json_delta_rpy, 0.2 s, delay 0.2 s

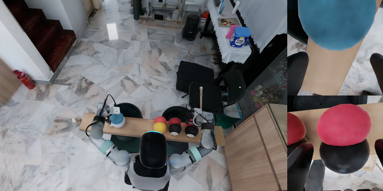R 299 -295 919, 22 -2 -98, -6 -100 1, 75. L 304 286 916, 8 -7 -99, -97 -23 -7, 75. Camera -145 27 1869, 57 3 -82, 7 -100 1

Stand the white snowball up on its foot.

{"right": {"grip": 1.00}, "left": {"position": {"x": -5.6, "y": 6.1, "z": -6.5}, "rotation": {"roll": -1.8, "pitch": -3.0, "yaw": 0.2}}}
